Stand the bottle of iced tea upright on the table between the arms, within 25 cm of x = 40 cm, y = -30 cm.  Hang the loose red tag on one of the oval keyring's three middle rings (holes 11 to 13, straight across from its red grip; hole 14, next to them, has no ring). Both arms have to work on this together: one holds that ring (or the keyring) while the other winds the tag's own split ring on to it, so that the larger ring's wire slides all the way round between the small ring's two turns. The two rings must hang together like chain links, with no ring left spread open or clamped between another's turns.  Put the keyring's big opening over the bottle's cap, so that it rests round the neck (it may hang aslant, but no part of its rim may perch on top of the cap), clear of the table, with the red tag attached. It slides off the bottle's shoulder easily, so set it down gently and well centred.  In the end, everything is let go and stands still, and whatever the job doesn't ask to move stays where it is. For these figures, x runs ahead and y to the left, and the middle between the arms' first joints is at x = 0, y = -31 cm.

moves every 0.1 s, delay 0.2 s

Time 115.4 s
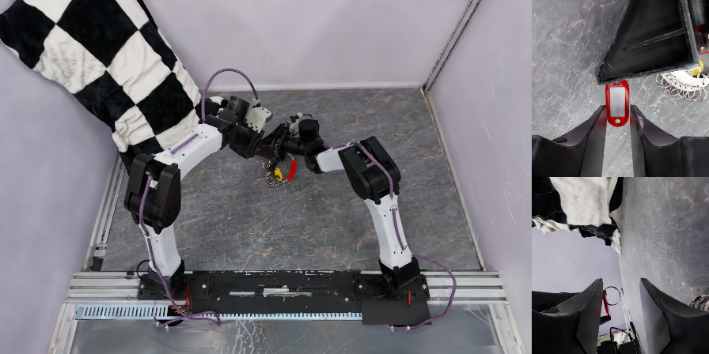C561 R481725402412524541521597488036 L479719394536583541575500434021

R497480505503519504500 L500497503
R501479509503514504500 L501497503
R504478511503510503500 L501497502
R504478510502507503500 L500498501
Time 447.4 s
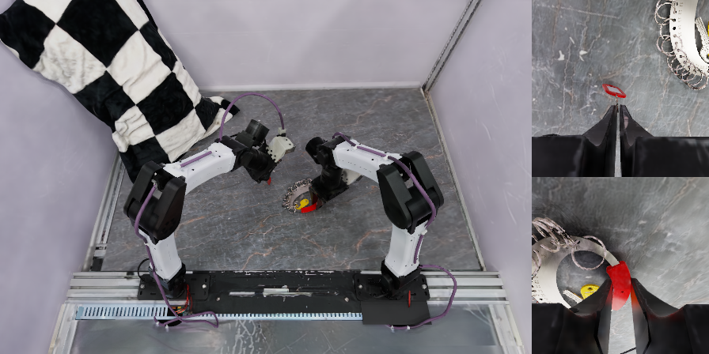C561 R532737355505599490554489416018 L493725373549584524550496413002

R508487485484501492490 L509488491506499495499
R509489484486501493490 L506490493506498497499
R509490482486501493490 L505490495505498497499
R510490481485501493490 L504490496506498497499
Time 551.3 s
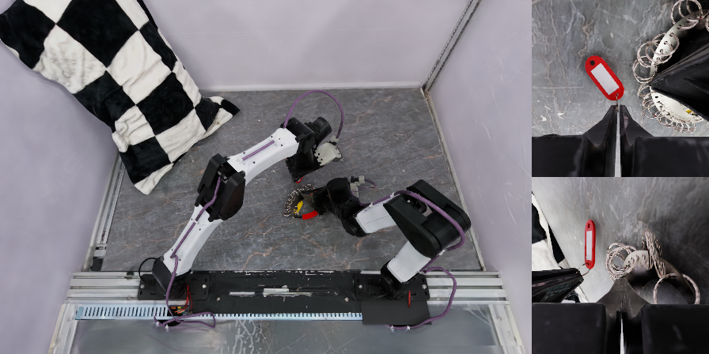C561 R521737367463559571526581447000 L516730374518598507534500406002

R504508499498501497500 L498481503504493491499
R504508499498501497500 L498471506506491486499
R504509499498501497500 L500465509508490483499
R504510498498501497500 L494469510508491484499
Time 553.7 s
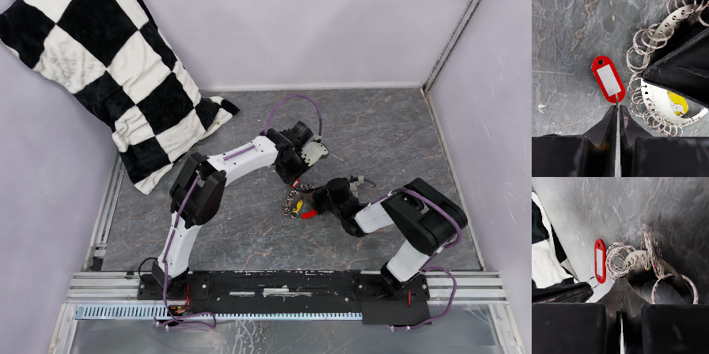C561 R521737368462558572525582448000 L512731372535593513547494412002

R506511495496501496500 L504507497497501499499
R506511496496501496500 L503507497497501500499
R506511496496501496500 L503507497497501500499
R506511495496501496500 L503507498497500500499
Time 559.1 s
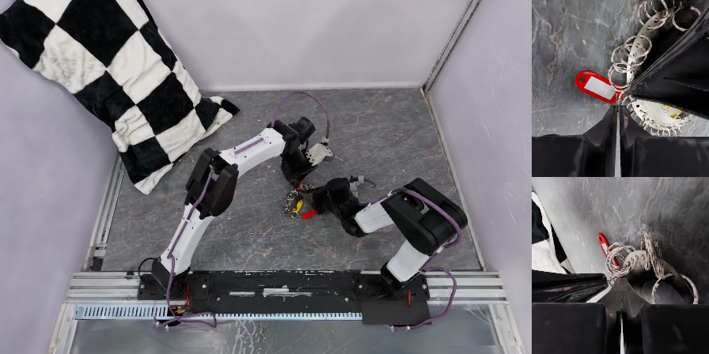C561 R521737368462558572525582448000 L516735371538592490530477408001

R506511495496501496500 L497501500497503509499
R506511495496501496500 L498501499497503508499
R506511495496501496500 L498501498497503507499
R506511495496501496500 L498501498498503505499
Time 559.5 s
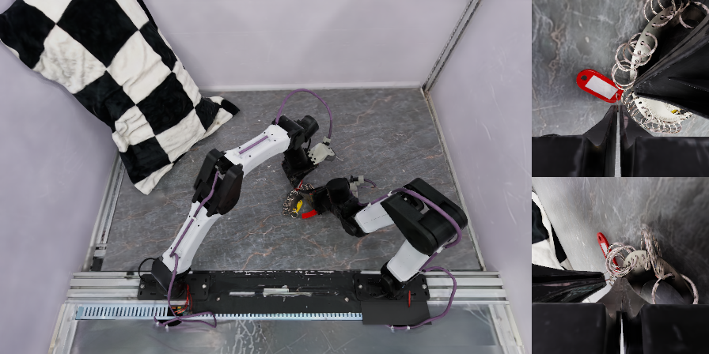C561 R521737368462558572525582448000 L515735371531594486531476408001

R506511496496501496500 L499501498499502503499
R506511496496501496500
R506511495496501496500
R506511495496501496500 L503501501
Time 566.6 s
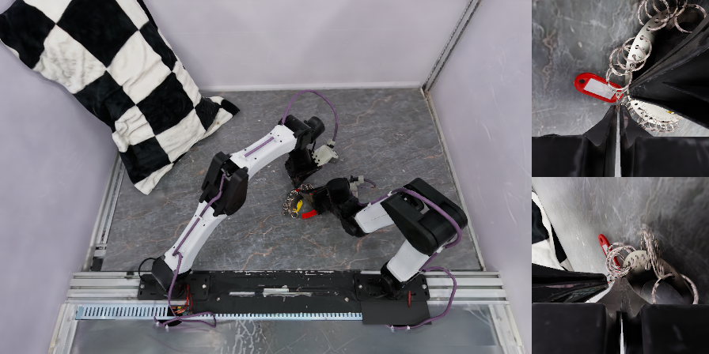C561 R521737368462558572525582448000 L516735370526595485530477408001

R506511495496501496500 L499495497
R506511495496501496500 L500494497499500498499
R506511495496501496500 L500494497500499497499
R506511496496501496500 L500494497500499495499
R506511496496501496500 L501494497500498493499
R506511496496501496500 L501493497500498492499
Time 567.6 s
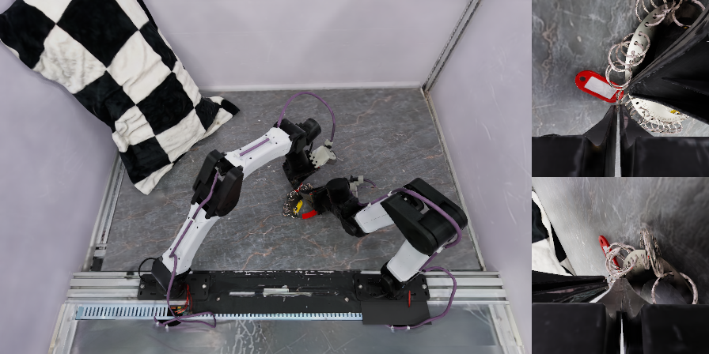C561 R521737368462558572525582448000 L516735370531595490530480407001

R507511497497502496500 L506493498497498492499
R508511497496502496500 L506493499496499493499
R507511497496502496500 L506493499496499494499
R507511496497502496500 L506493499496499494499
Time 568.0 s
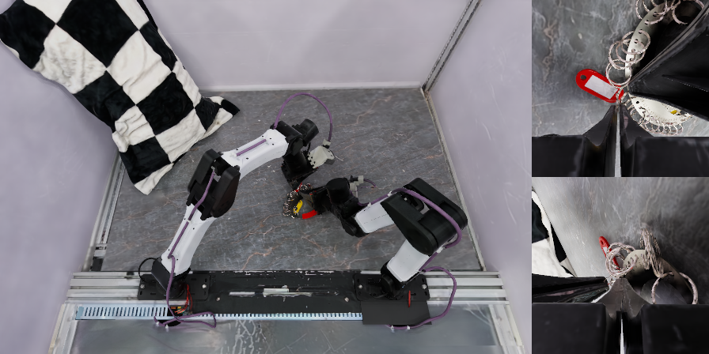C561 R521737368462558572525582448000 L515735370533594492530481407001

R506511496496502496500 L506493498496499494499
R506511496496502496500 L506494498497500495499
R507511496497502496500 L506494498499500496499
R507511497497502496500 L506495498499500497499
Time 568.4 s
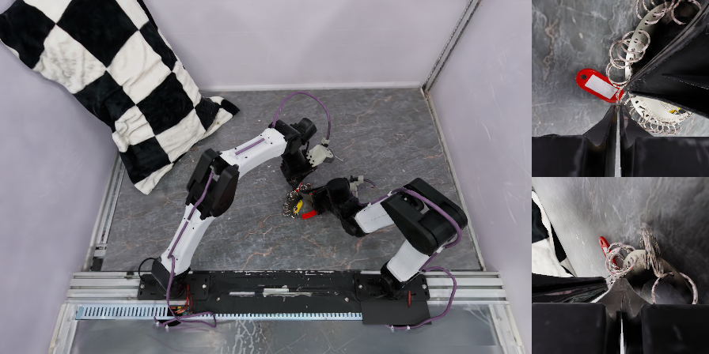C561 R521737368462558572525582448000 L515734370536593490531478408001

R507511497497502496500 L505495498
R507511497496502496500 L505495498
R507511496496502496500 L505495498
R507511496497502496500 L505495498
R506511496497502496500 L505496498
R506511496496502496500 L505496498
R507511497496502496500 L505496499
R508511497496502496500 L504496499
R507511497496502496500 L504496498
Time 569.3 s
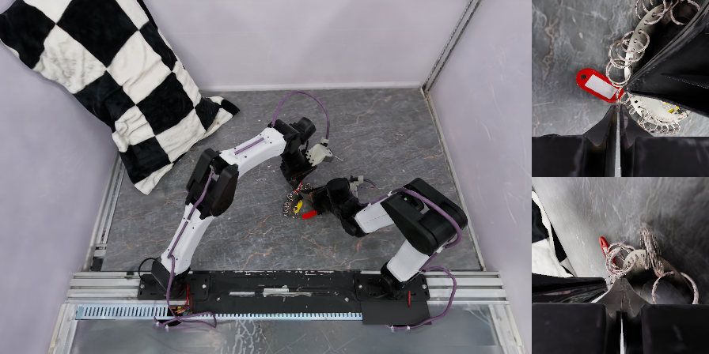C561 R521737368462558572525582448000 L515734370537592489532477408001

R506511496496502496500 L504496499
R506511496497502496500 L504496499
R506511496497502496500 L504496499
R507511497496502496500 L504496499
R508511497496502496500 L504496499
R508511497496502496500 L504497499
R506511496496502496500 L504497499
R506511496496502496500 L503497498
R507511496496502496500 L503498498
R507511496496502496500 L503498498
R507511496496502496500 L503499498
R506512496496502496500 L502499498
R507511496496502496500 L502499499
R507511496496502496500 L502499498
R507511496496502496500 L502499498
R506511496496502496500 L502499499
R507511496496502496500 L502499499
R507512496496502496500 L502499499
R507511496496502496500 L502499499
R507511496496502496500 L502499499501500495499
R506511496496502496500 L501499499502499492499
R506511496496502496500 L501499499503498487499
R506511496496502496500 L501498500504497484499
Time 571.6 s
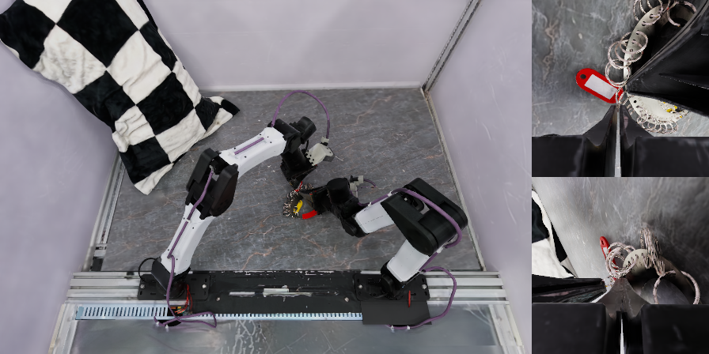C561 R521737368462558572525582448000 L516734369538592490532477408001

R507511497497502496500 L501498501503496482499
R507511497497502496500 L501497501502495481499
R508511497497502496500 L501497502502495480499
R507511497497502496500 L502497503502495480499
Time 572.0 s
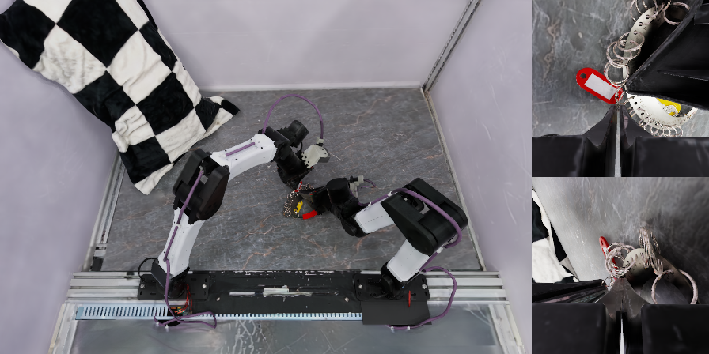C561 R521737367461558572525582448000 L515734369548588496531479407001

R508511498497503495500 L503497505503495479499
R508511498497503495500 L503498505504496479499
R508511498497503495500 L504497506504496480499
R509511499497503495500 L505497507504496481499
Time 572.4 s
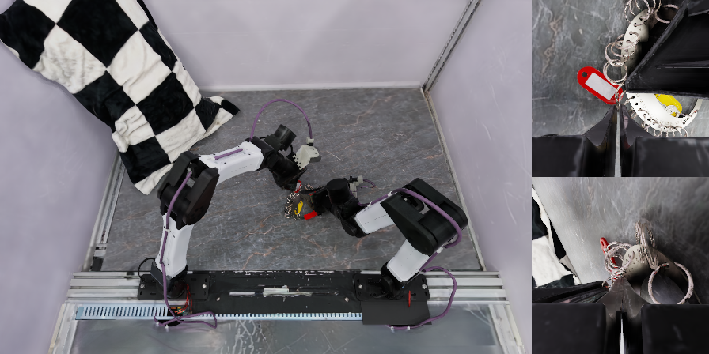C561 R520737367460558571525582448000 L514734368561579502532478408001

R509511499497503495500 L506497507503497485499
R509511499497503495500 L506497507502498488499
R509511499497503495500 L506497508502499491499
R509511499497503495500 L506497508502500492499
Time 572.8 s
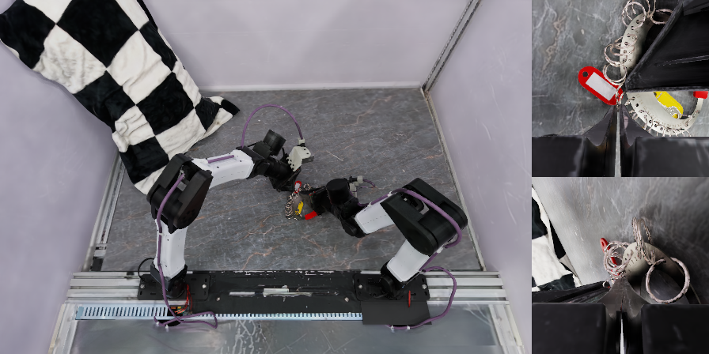C561 R520737367460558571525581448000 L513734368569572506533476409002

R509511499497503495500 L506497507503500493499
R509511499497503495500 L506497507503501493499
R509511499497503495500 L505498507503501493499
R509511499497503495500 L505498507503501493499
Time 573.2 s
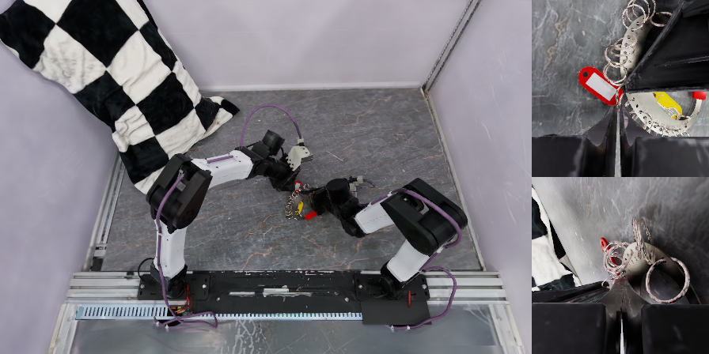C561 R520737367460558571525581448000 L514733368570571506533475409002

R509511499497503495500 L506498507503501493499
R509511499497503495500 L506498507503500493499
R509511499497503495500 L505498507503500493499
R509511499497503495500 L505498507503500493499
R509511499497503495500 L505498507503500493499
R509511499497503495500 L505498507504500490499
R509511499497503495500 L505498507505500487499
R509511499497503495500 L505498507506499483499
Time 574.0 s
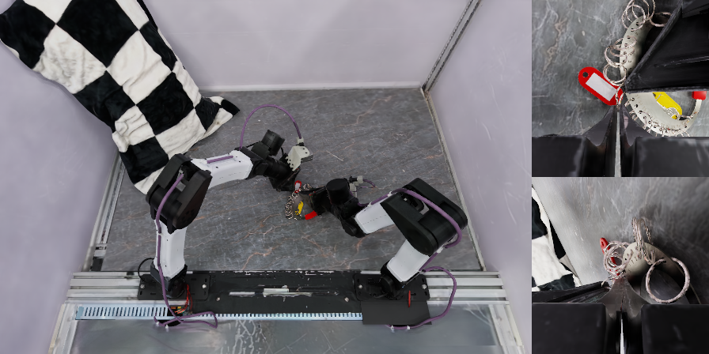C561 R520737367460558571525581448000 L514733368571571507533476409002

R509511499497503495500 L505498507507499481499
R509511499497503495500 L505498507508498479499
R509511499497503495500 L506497507508498478499
R509511499497503495500 L506497507509498478499
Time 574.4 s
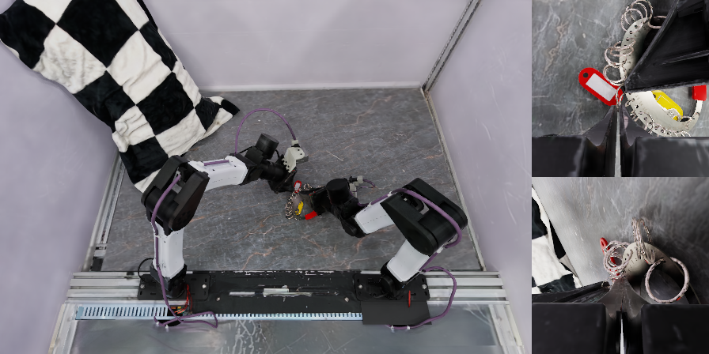C561 R520737367460558571525581448000 L513733368577563510532476408002

R509511499497503495500 L506497508509499478499
R509511499497503495500 L506496508510499478499
R509511499497503495500 L506496508510499477499
R509511499497503495500 L506496508510499478499
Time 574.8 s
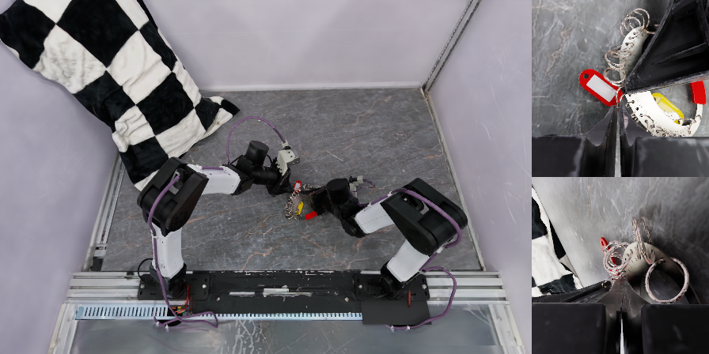C561 R520737367460558571525581448000 L513734368585550515531475408002

R509511499497503495500 L507495508510500478499
R509511499497503495500 L507495508510500483499
R508511498497503495500 L506496507509501487499
R508511498497503496500 L506496507508501490499
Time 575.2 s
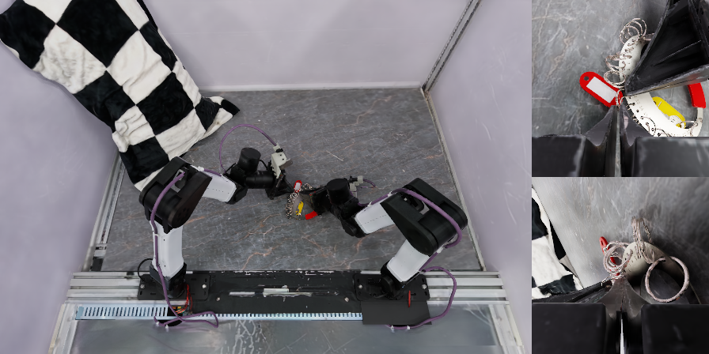C561 R520737367461558572525582448000 L513733368591538519530475408002

R507511498497502496500 L505496506507501491499
R507511498497502496500 L505497506507501492499
R507511497496502496500 L504497506507501492499
R507511497496502496500 L504497506507501492499
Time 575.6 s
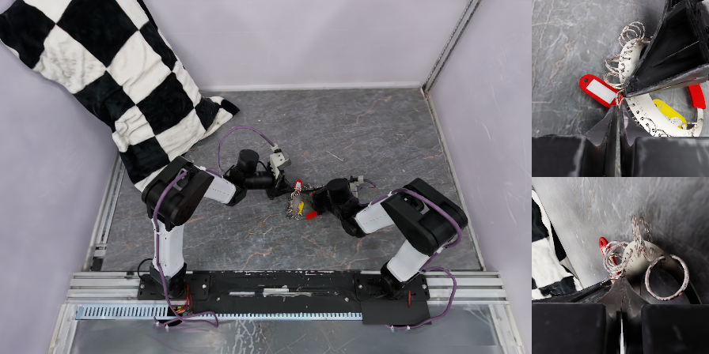C561 R521737367461558572525582448000 L513733368592535519529475408002

R507511497496502496500 L504497506507501492499
R507511497496502496500 L504497506507501492499
R507511497496502496500 L504497506507501492499
R507511497496502496500 L504497506507500492499
R507511497496502496500 L504497506507500492499
R507511497496502496500 L504497506507500492499
R506511497496502496500 L504497506507501492499
R507511497496502496500 L503497505506501494514
R507511497496502496500 L502498504506501495509
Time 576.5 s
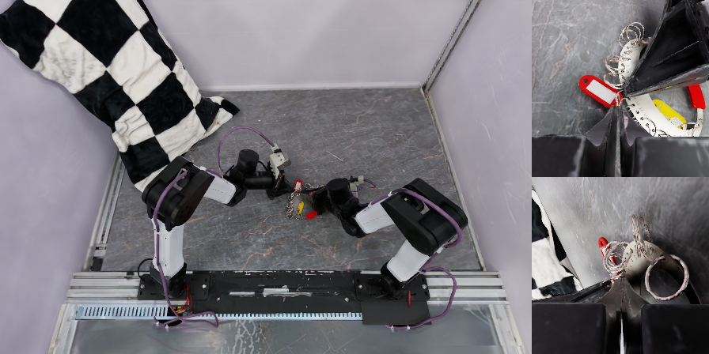C561 R521737367461558572525582448000 L513733368592534519529475408002

R506511497496502496500 L501499503505501497506
R506511497497502496500 L492508515506493503500
R507511497496502496500 L483515532506485505500
R507511497496502496500 L480521540506481507500
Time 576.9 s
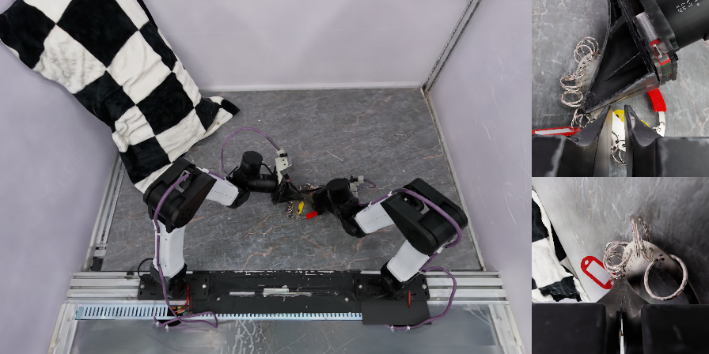C561 R521737367462558572525582448000 L519728359596527502510472405010

R507511497496502496500 L480526542505480508500
R507511497496502496500 L479527543505479508500
R507511497496502496500 L479527544506478508500
R507511497496502496500 L479528544506478508500
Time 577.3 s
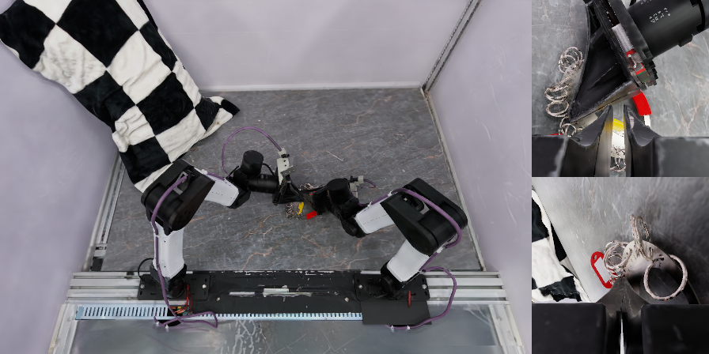C561 R521737367461558572525582448000 L520726357597525499506472404009

R507511497496502496500 L480528542506479508500
R507511497496502496500 L484527536505480508500
R506511497496502496500 L489525527503483508500
R507511497496502496500 L493517520503486507500
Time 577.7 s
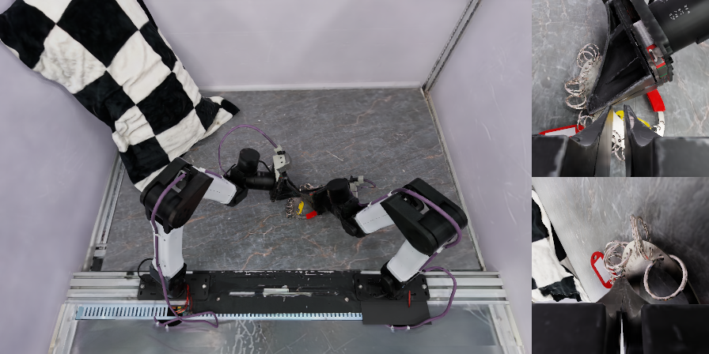C561 R521737367461558572525582448000 L517727362597525504511474404009

R507511497496502496500 L495510517503488505500
R507511497496502496500 L496506515503490504500
R507511497496502496500 L497505512502492503500
R507511497496502496500 L498504509501494502500
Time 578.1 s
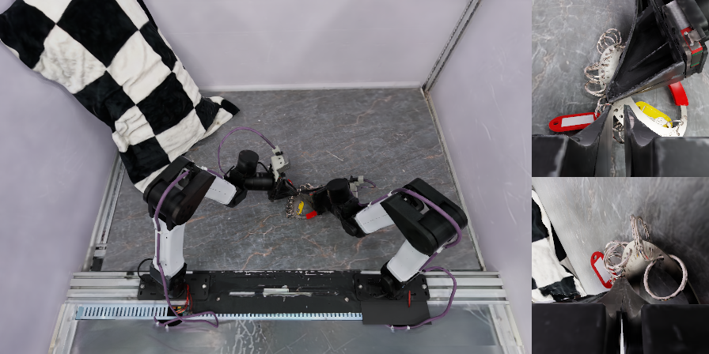C561 R521737367461558572525582448000 L515731365595529512519476405009

R507511497496502496500 L499502506500496501500
R506511497496502496500 L499502503
R507511497496502496500
R507511497496502496500
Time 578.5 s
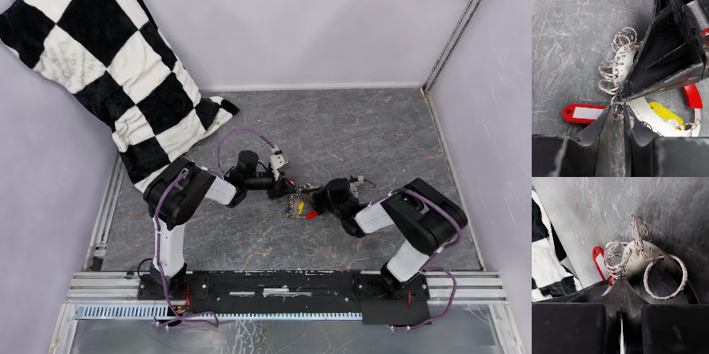C561 R521737367461558572525582448000 L514732368594531517525479405009

R507511497496502496500 L500501498
R507511497496502496500 L500500498
R506511497496502496500 L500500498
R506511497496502496500 L500500498
R507511497496502496500 L500500498
R507511497496502496500 L500500498
R507511497496502496500 L500500498
R507511497496502496500 L500500498
R507511497496502496500 L501500498498502505500
R506511497496502496500 L501500498497503510500
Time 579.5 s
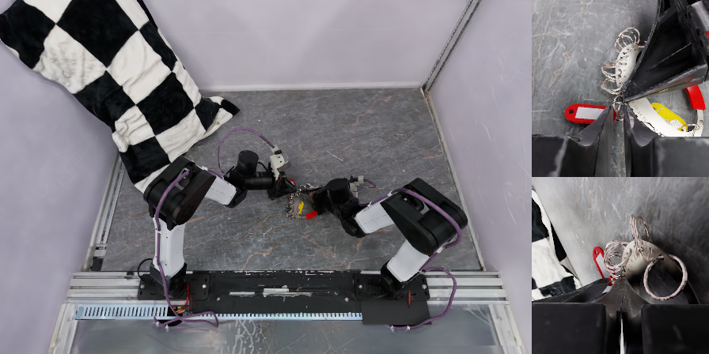C561 R521737367461558572525582448000 L514732368593531518526478406009

R507511497496502496500 L501500499496504516500
R507511497496502496500 L499500499495504521500
R507511497496502496500 L499499497495505524500
R507511497496502496500 L498498496495505525500
R507511497496502496500 L497497496496506525500
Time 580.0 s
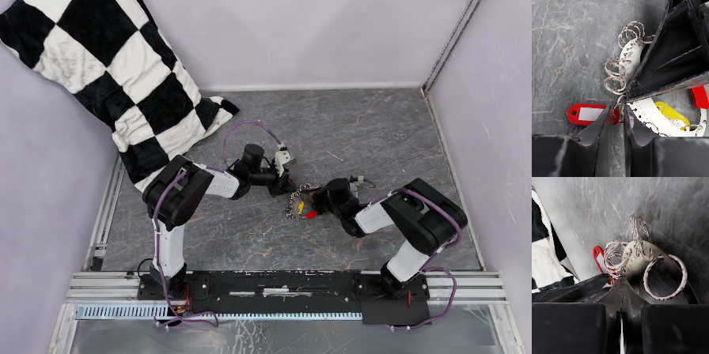C561 R521737367461558572525582448000 L515734369589542514526477406009

R507511497496502496500 L495497495496506525500
R507511497496502496500 L494499495495506526500
R507511497496502496500 L493503495495506527500
R507511497496502496500 L491509493493505528500
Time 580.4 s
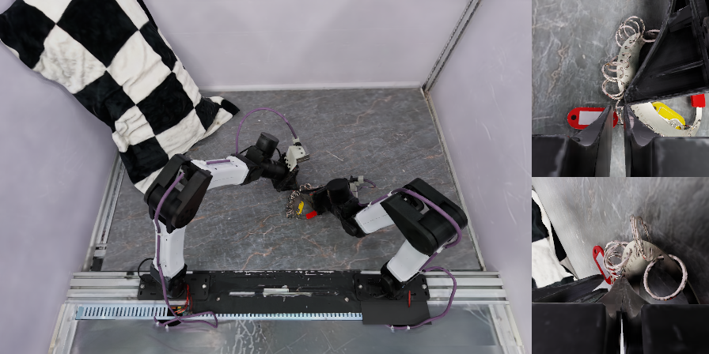C561 R521737367461558572525582448000 L517731370580560507525478406009

R507511497496502496500 L488511491493506529500
R507511497496502496500 L487509491493506529500
R507511497496502496500 L488506492493506528500
R507511497496502496500 L487504492494506526500
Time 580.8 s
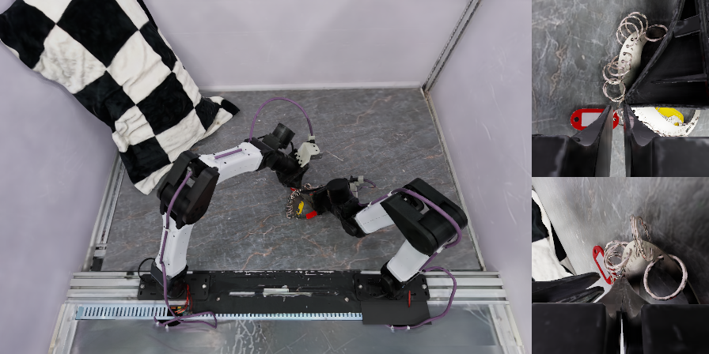C561 R521737367461558572525582448000 L518732370565576500526478406009

R507511497496502496500 L486503491494506525500
R507511497496502496500 L484502490495505519500
R507511497496502496500 L485500490497503514500
R507511497496502496500 L485499491498503509500
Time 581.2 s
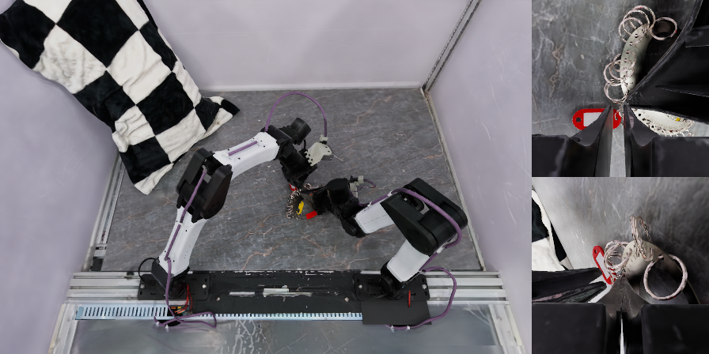C561 R521737367461558572525582448000 L519733371549587494526478406009

R507511497496502496500 L490497494499502506500
R507511497496502496500 L494496497500503504500
R507511497496502496500 L496495498501502503500
R507511497496502496500 L497495499501502502500
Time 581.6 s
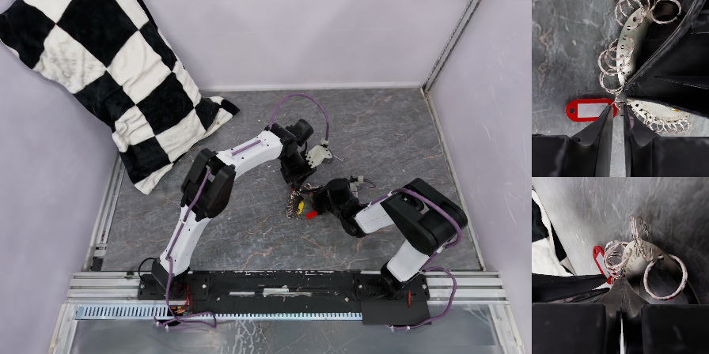C561 R521737367461558572525582448000 L516734369542590490527477406009

R506511497496502496500 L499497499
R507511497496502496500 L500497500
R507511497496502496500 L501497501
R507511497496502496500 L501498501
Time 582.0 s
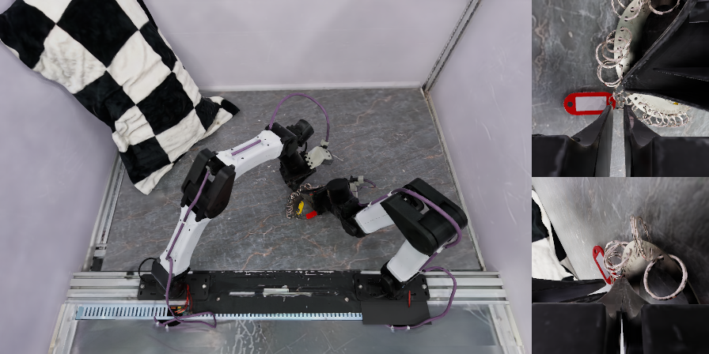C561 R521737367461558572525582448000 L515734368540591490526478406009

R507511497496502496500
R506511497496502496500
R507511497496502496500
R507511497496502496500 L501499500503498500508
R507511497496502496500 L501498500505496501508
R507511497496502496500 L501497499509492502506
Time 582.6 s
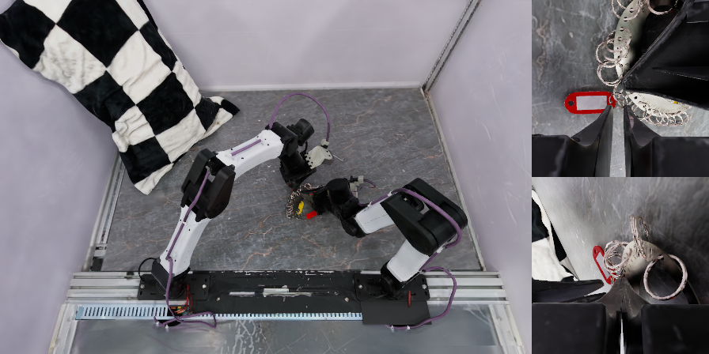C561 R521737367461558572525582448000 L515733368539591490526479406010

R507511497496502496500 L502494499512489502500
R507511497496502496500 L503490501515487502500
R507511497496502496500 L506489503516487502500
R507511497496502496500 L506490508515488500500
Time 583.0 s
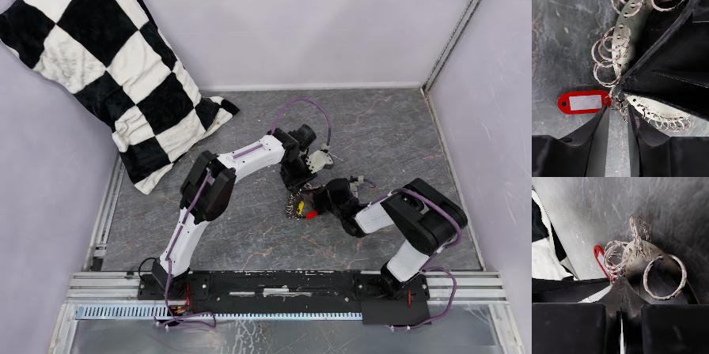C561 R521737367461558572525582448000 L515735366535594497530485406016

R506511497496502496500 L506491508512490499500
R507511497496502496500 L505493508508493497500
R507511497496502496500 L505493508506495496500
R507511497496502496500 L504493506504496496500
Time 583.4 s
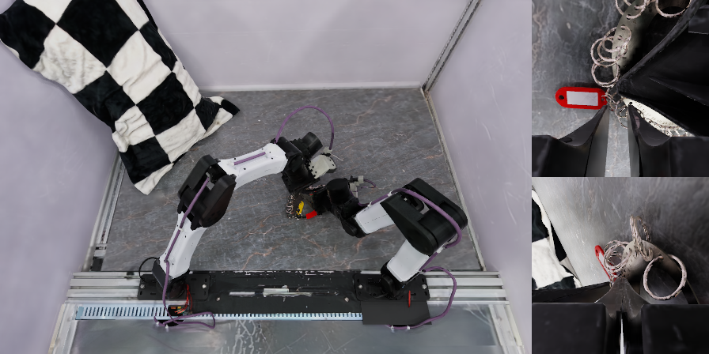C561 R521737367461558572525582448000 L515736366530595509537497407016

R507511497496502496500 L503492505503496496500
R507511497496502496500 L502492504503497496500
R507511497496502496500 L502492503503497497500
R507511497496502496500 L502492503503497497500
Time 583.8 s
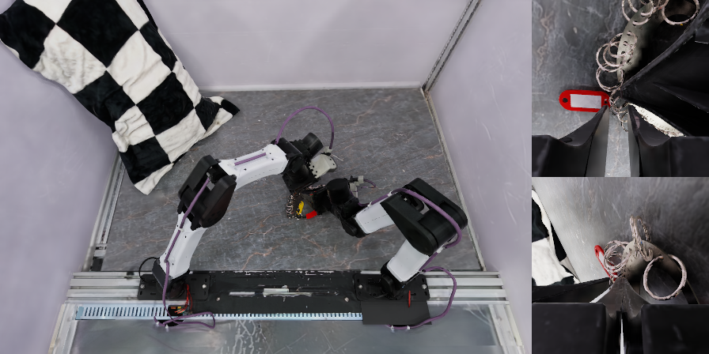C561 R521737367461558572525582448000 L516736367531595511538499408016

R507511497496502496500 L502490503502497497500
R507511497496502496500 L502491503502498497500
R507511497496502496500 L502494502
R507511497496502496500 L500498501
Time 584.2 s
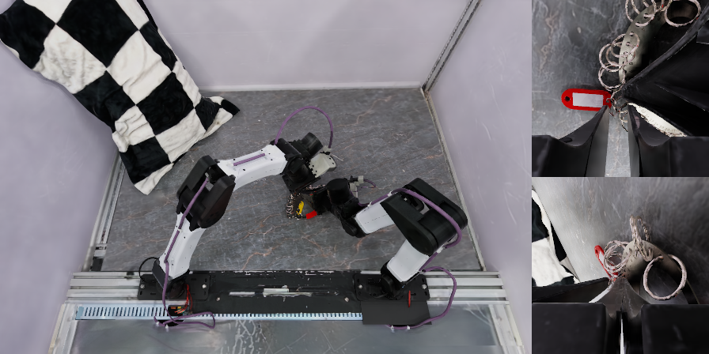C561 R521737367461558572525582448000 L516735367532594513540499408016

R507511497496502496500 L499502500
R507511497496502496500 L498503500
R507511497496502496500 L499502500
R507511497496502496500 L499502500
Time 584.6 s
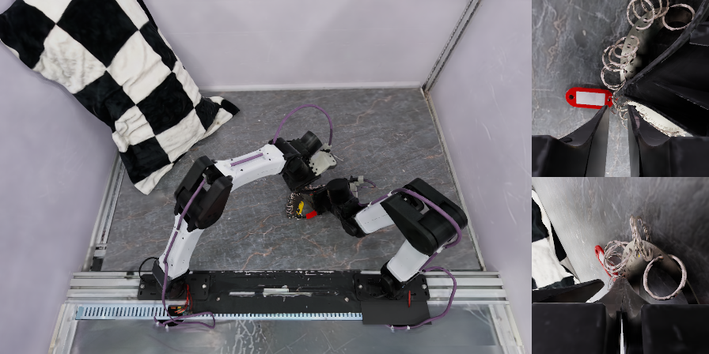C561 R521737367461558572525582448000 L516733368533593515541500409016

R507511497496502496500 L499502500
R507511497496502496500 L499502500
R507511497496502496500
R507511497496502496500
R507511497496502496500
R507511497496502496500 L499502500501500502495
R507511497496502496500 L499502500503501502495
R507511497496502496500 L499502501505500503500
R507511497496502496500 L499502500507501504500
R506511497496502496500 L501500500507501503500
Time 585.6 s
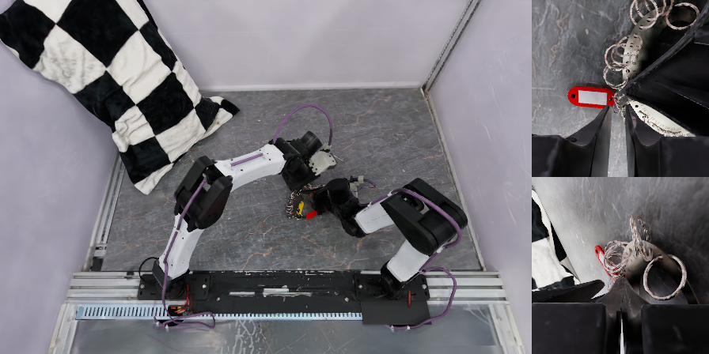C561 R521737367461558572525582448000 L516734368532593516541501409012

R507511497496502496500 L502497502508501502500
R507511497496502496500 L502495503506501500500
R507511497496502496500 L502494504505500499500
R507511497496502496500 L502493503504501499500
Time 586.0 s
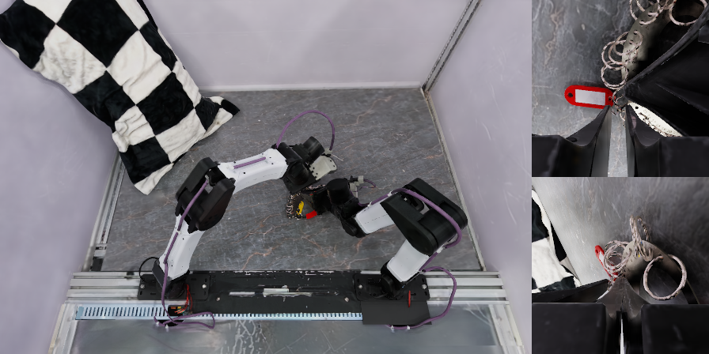C561 R521737367461558572525582448000 L515736367528594520541507409012

R507511497496502496500 L502493503503501499500
R506511497496502496500 L502493502
R507511497496502496500 L502494501
R507511497496502496500 L502497500
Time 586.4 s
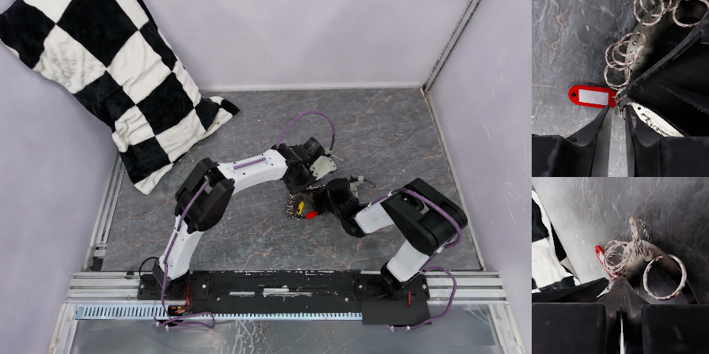C561 R521737367461558572525582448000 L515735368528593522541510409012

R507511497496502496500 L502499499
R507511497496502496500
R507511497496502496500
R506511497496502496500
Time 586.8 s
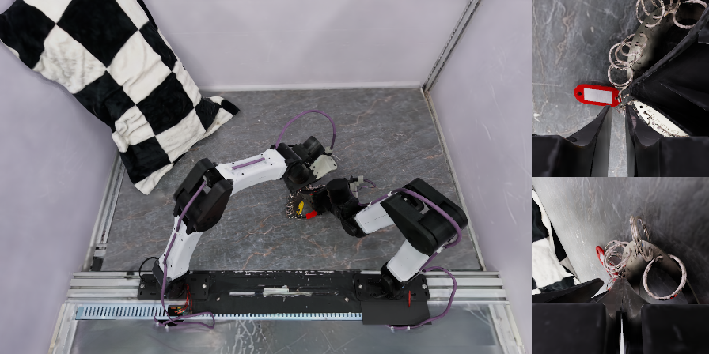C561 R521737367461558572525582448000 L515734368529593524540511409012

R506511497496502496500
R507511497496502496500
R507511497496502496500 L500500500500500500495
R507511497496502496500 L500500500500500500495
R507511497496502496500 L500500500500500500495
R507511497496502496500
R507511497496502496500
R507511497496502496500
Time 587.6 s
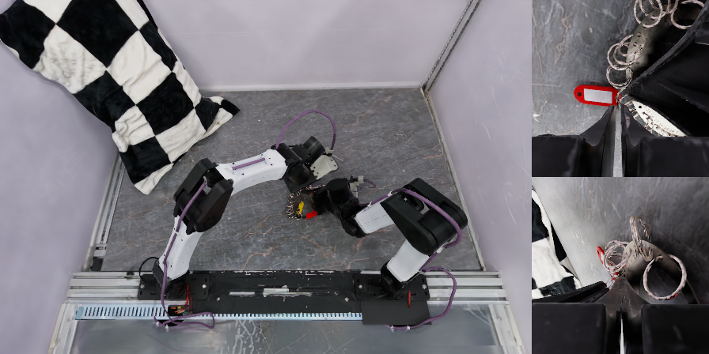C561 R521737367461558572525582448000 L516734368529593524540511409004

R507511497496502496500
R507511497496502496500
R507511497496502496500
R507511497496502496500
R507511497496502496500
R507511497496502496500
R507511497496502496500
R507511497496502496500
R506511497496502496500
R507511497496502496500
R507511497496502496500
R507511497496502496500
R507511497496502496500
R506511497496502496500
R507511497496502496500
R507511497496502496500
R507511497496502496500
R507511497496502496500
R507511497496502496500
R507511497496502496500
R506511497496502496500
R507511497496502496500
R507511497496502496500
R507511497496502496500
R507511497496502496500
R507511497496502496500
R507511497496502496500
R507511497496502496500
R507511497496502496500
R506511497496502496500
R507511497496502496500
R507511497496502496500 L500500500501500497500
R507511497496502496500 L500500500503501493500
R507511497496502496500 L500499500505502489500
R507511497496502496500 L501498500506503486500
R507511497496502496500 L504498500506504485500
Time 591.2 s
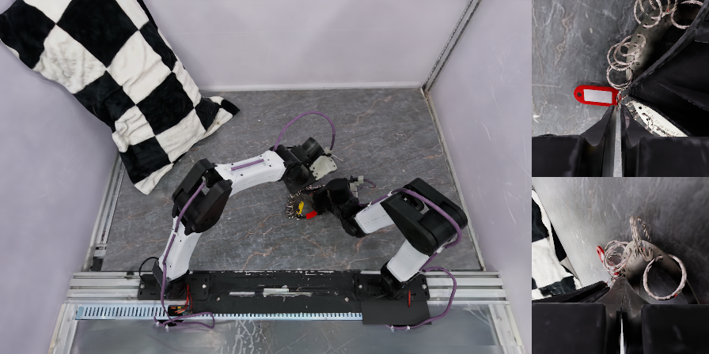C561 R521737367461558572525582448000 L515734368531591526540512409003

R507511497496502496500 L506497501506504483500
R507511497496502496500 L507497502506505482500
R507511497496502496500 L507497502506505481500
R507511497496502496500 L508496502506505481500
